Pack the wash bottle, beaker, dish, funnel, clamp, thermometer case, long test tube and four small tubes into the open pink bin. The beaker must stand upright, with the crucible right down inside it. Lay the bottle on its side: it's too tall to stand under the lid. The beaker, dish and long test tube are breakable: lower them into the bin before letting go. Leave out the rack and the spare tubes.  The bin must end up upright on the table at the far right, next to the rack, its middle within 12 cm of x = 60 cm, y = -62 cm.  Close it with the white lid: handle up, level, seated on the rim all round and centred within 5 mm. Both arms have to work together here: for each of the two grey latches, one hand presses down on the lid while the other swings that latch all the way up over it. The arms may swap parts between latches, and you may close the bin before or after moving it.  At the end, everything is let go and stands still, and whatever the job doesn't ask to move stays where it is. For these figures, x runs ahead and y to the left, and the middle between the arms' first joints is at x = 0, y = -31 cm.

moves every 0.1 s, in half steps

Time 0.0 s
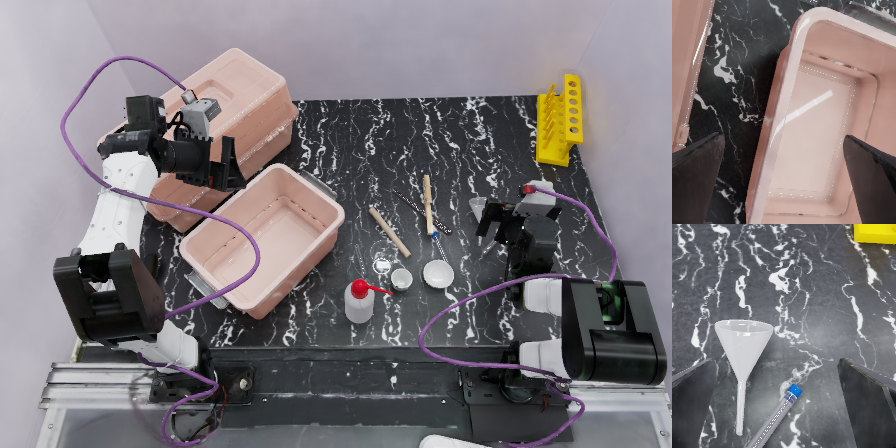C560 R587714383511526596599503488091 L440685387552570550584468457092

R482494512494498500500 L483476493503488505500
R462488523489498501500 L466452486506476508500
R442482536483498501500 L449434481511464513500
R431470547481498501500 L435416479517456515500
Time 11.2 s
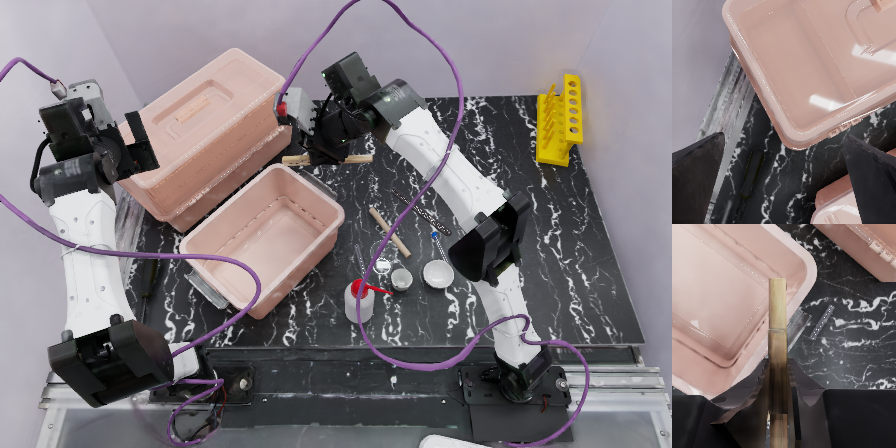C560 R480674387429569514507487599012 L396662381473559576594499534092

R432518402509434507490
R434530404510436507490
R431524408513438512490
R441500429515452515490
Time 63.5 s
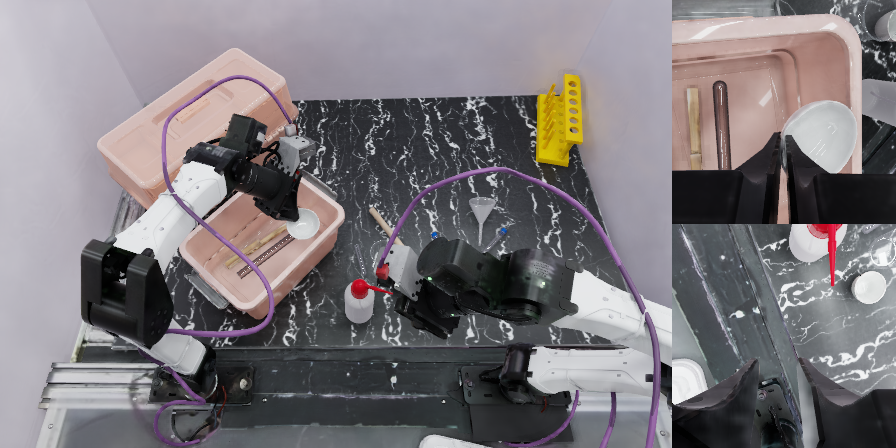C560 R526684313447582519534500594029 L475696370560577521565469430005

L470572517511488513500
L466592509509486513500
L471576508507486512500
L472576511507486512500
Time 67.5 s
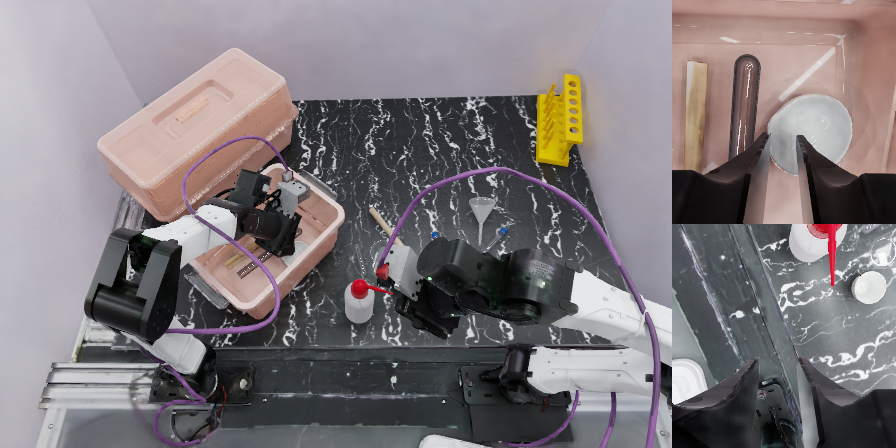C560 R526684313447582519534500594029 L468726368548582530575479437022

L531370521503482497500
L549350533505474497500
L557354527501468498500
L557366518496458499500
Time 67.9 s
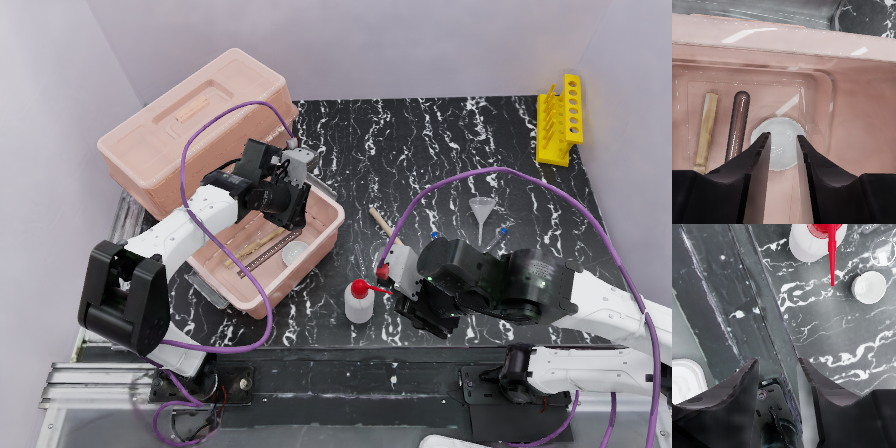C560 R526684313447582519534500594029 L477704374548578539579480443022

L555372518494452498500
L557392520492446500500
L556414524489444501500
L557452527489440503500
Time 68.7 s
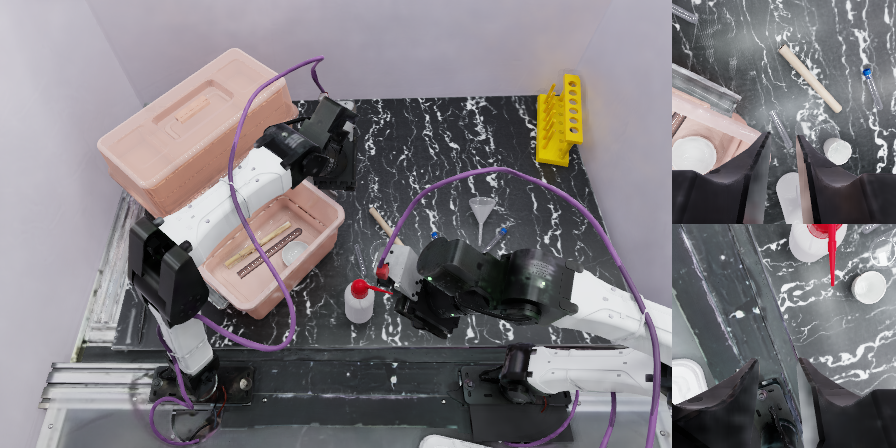C560 R526684313447582519534500594029 L502684382529579554596476484022

L555540532498430501505
L547554526498430501508
L540562522499432502505
L522544519501446502500
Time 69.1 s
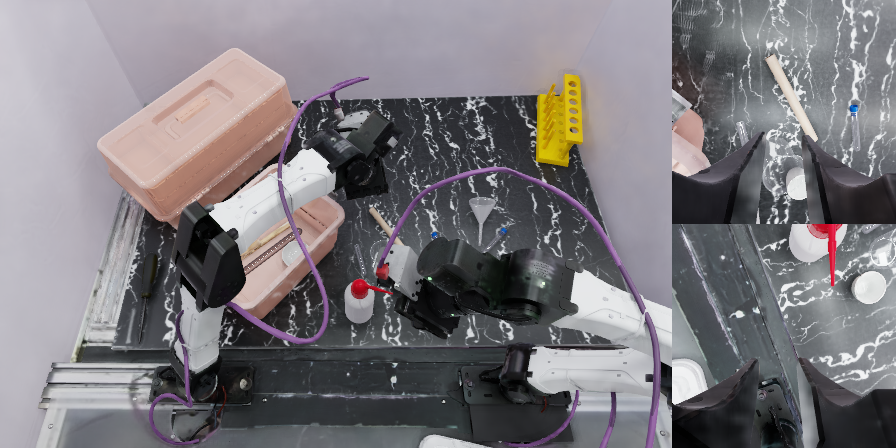C560 R526684313447582519534500594029 L512694384513582556597477512030

L515546519503448503500
L515550519503448503500
L513544518505454504500
L510562515502458507506
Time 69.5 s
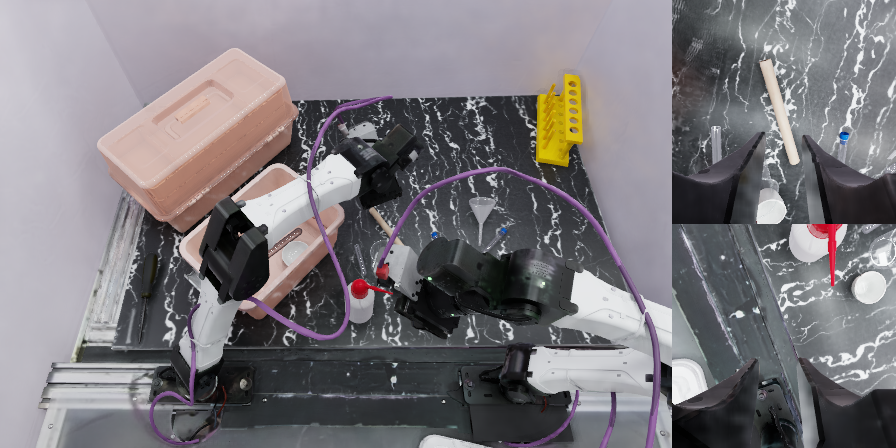C560 R526684313447582519534500594029 L517703386501583556592477531031

L500566515500460508506
L497558518502462509505
L495546517502468507500
L489536516504476509500
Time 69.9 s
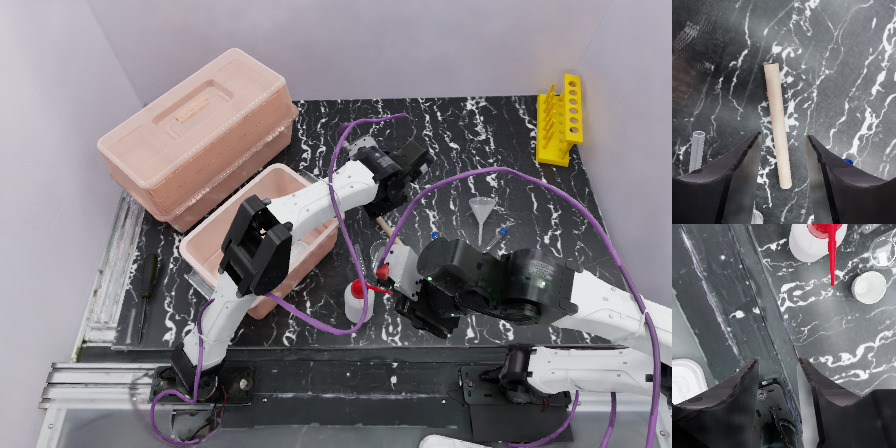C560 R526684313447582519534500594029 L518714387491584553587480546036

L488526513504482507500
L487520515504484507500
L487520515504486507500
L487518515504488509500
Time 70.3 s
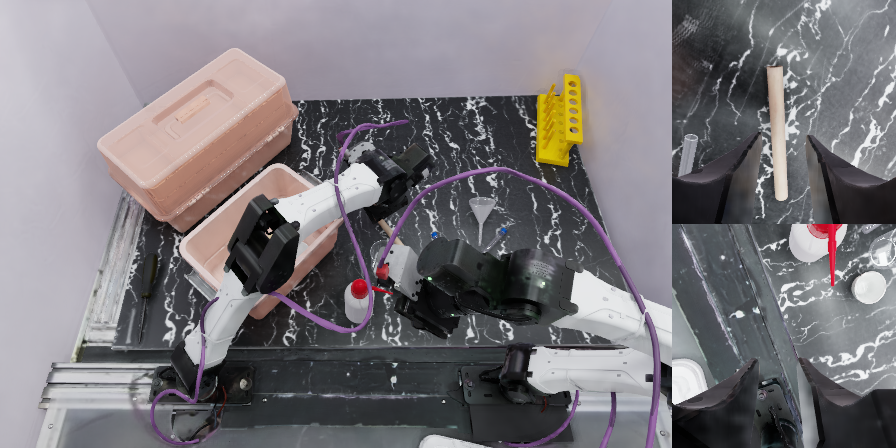C560 R526684313447582519534500594029 L518718388488585552584480551036

L487518515504490509500
L487516515504490509500
L485516515504490509500
L486512513504492509500
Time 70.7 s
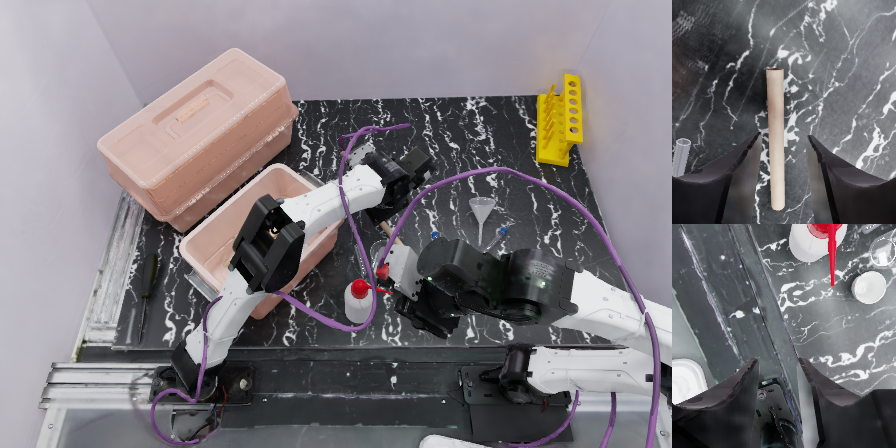C560 R526684313447582519534500594029 L519721388487585551582481553036

L485506510504494509500
L485500508504496509500
L485498508504496509500
L485498508504496509500
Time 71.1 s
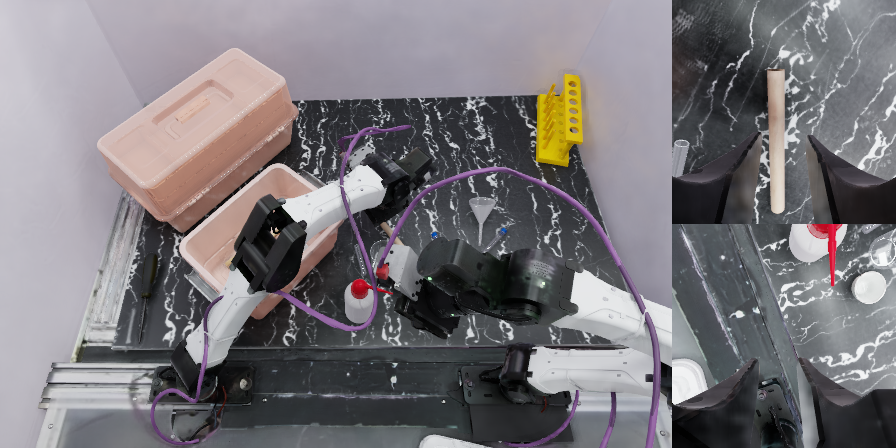C560 R526684313447582519534500594029 L519721388486585551582481554036

L485498508504496509500
L485500508504496509500
L486502504502498507500
L491502504
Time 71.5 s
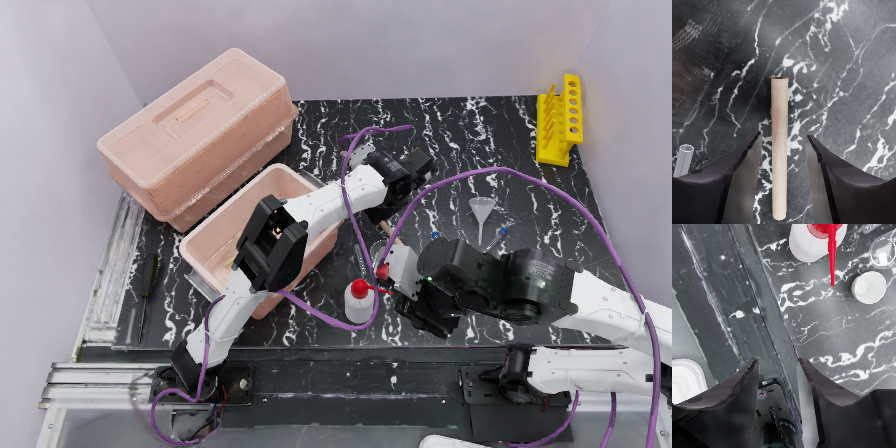C560 R526684313447582519534500594029 L517721389483584552582483555036

L496500501
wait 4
L499506502
L498512506
L500516508
L499522510
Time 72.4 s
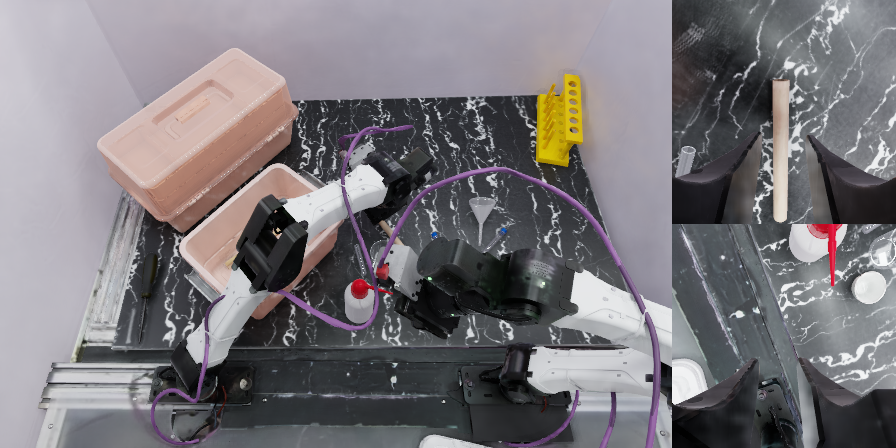C560 R526684313447582519534500594029 L517721389482583552582483555036

L499526512
L498530514500502500500
L498532514
L499534512
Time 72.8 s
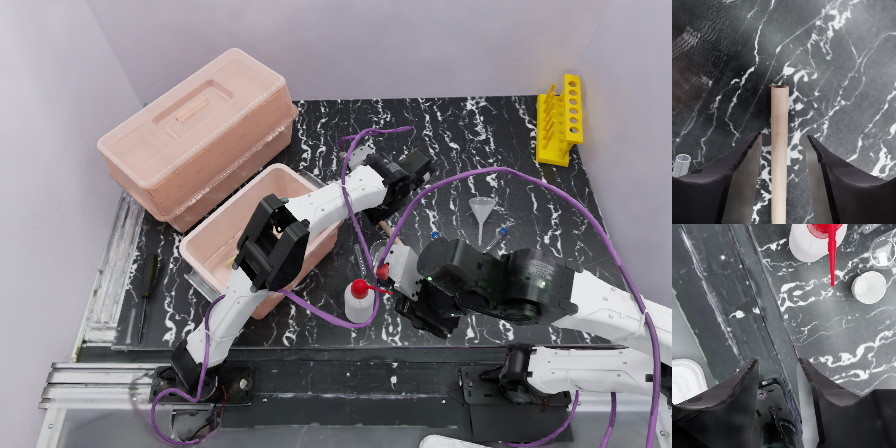C560 R526684313447582519534500594029 L517723391482583553582483555036

L499534512
L497532510
L497530512
L497530512
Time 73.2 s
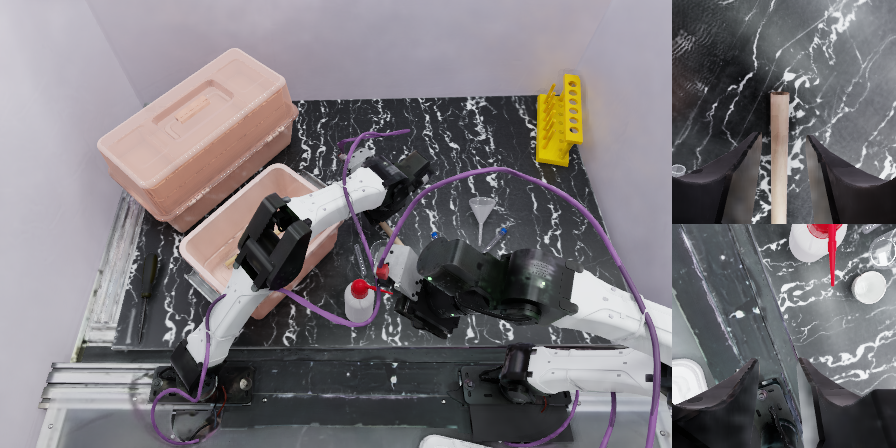C560 R526684313447582519534500594029 L517726392482583553582483555036

L499532512
L497530510
L498530508
L498530508
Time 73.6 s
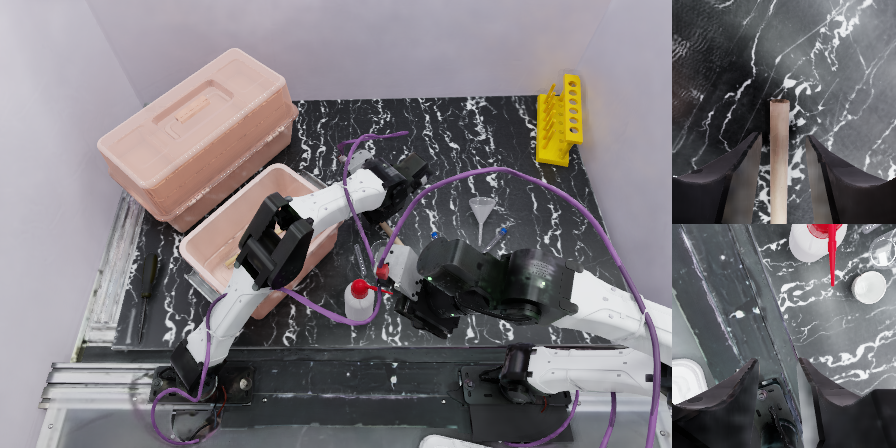C560 R526684313447582519534500594029 L516728392482583553582483555036

L498532508
L498530508
L496532505
L496532505
